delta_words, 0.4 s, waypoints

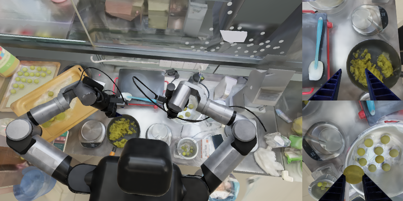R 142 946 284, -5 100 6, 46 -3 89, 31. L -152 942 287, 52 85 -5, -9 0 -100, 47. Camera 1195, 1 94 35, 100 -2 0

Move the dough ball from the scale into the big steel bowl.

R right 20 down 51 away 25 tipaway 3 cw 25 tipleft 2 close 3 L right 0 tipaway 0 open 1
